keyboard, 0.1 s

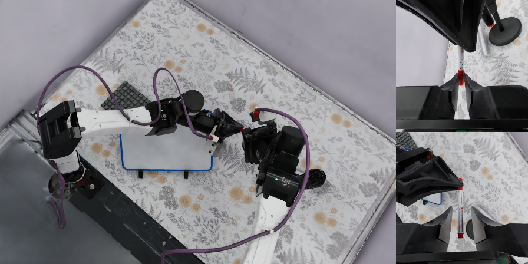R 152 864 239, -25 65 72, 96 5 28, 37. L 122 898 286, 92 28 -26, -38 67 -64, 13. Camera 1086, 0 96 29, 100 0 0

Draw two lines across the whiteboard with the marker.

R> a1 f1 x5 L> x13
